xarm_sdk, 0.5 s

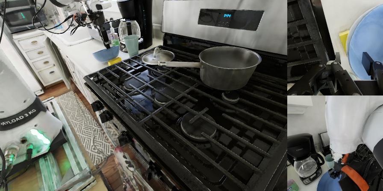R 438 269 119, 5 -6 -100, 26 96 -5, 42. Camera 117 -498 371, 44 66 -62, 77 -63 -12
arm.set_servo_cartesian([437.6, 269.5, 118.7, -177.2, 3.9, 165.0])
arm.set_gripper_position(410)

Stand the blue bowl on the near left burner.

arm.set_servo_cartesian([432.2, 267.1, 83.3, -177.6, 4.4, 164.8])
arm.set_gripper_position(408)
